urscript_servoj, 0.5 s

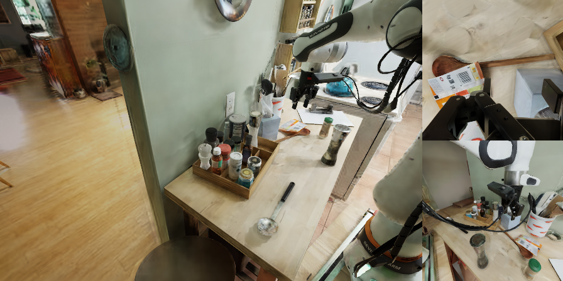R joints -19 9 -13 -110 7 118 -22, 508 -300 209, 0 5 -100, 25 97 5, 63. Camera 37 566 629, 66 -49 -57, -59 -81 0
servoj([-0.3385, 0.1507, -0.2271, -1.9175, 0.1166, 2.0585, -0.3889])
rq_move(71)

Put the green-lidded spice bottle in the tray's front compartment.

servoj([-0.5628, 0.4043, -0.3247, -1.7143, 0.1801, 2.1032, -0.4343])
rq_move(72)
